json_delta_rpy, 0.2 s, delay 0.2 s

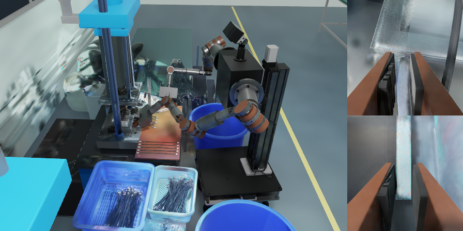R 333 -508 -99, 15 48 -87, 97 -22 5, 13. L 581 -97 24, 70 -13 -70, -5 -99 13, 11. Camera 492 1561 1219, -8 -82 -56, -99 10 0

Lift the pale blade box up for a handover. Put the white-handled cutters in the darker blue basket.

{"right": {"position": {"x": -0.5, "y": 1.0, "z": 10.0}, "grip": 0.04}, "left": {"position": {"x": 8.5, "y": -1.7, "z": 2.7}, "rotation": {"roll": -0.5, "pitch": -1.7, "yaw": 0.5}, "grip": 0.00}}
